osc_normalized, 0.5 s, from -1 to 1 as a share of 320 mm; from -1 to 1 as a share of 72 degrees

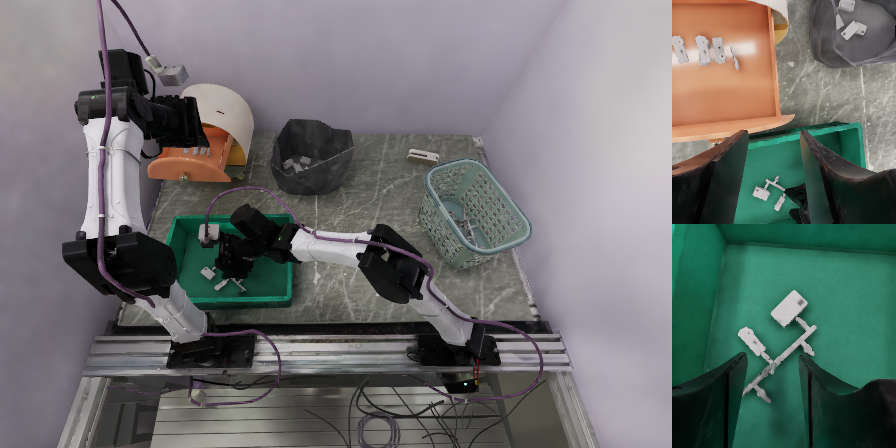R 204 293 72, -11 85 -51, 99 11 -3, 45. L 416 332 311, 67 -21 -72, -12 -98 17, 45. Camera -125 37 852, 51 -4 -86, -1 -100 4

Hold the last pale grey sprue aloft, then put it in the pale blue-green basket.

[0.000, -0.001, -0.004, -0.001, 0.001, -0.003, -0.01, -0.001, 0.000, 0.002, 0.003, -0.003, 0.001, 0.01]
